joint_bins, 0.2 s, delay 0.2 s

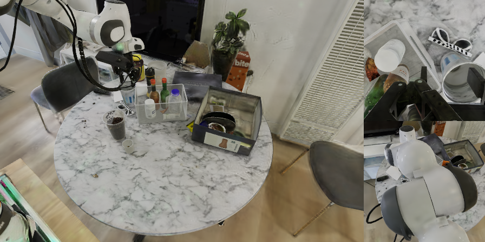R joints 25 32 -9 -98 9 132 0, 640 200 188, -2 3 -100, -19 98 3, 58. Camera 131 -473 735, 59 41 -70, 59 -81 3

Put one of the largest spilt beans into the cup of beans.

136 130 128 129 127 129 146 167
